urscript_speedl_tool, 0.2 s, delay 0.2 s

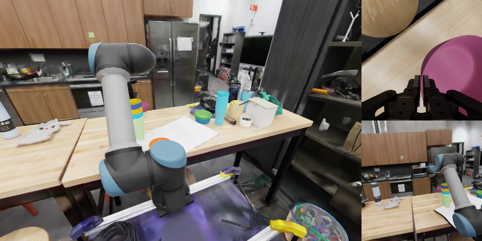R -361 419 1048, 24 97 -7, 93 -25 -27, 4. Camera 520, 0 48 88, 100 0 0

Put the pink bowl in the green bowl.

speedl(in_tool([0.028, 0.280, 0.027, 0.00, 0.00, 0.00]), a=5)
rq_move(255)
